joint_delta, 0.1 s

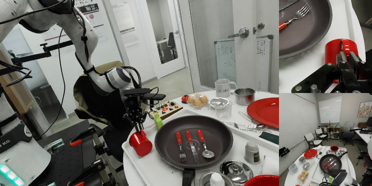R joints 46 57 -13 -109 -22 121 -46, 395 116 109, -21 -74 -64, -94 -2 34, 12. Camera 240 -477 510, 31 89 -35, 87 -41 -28

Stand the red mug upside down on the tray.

R499496503497502500500488
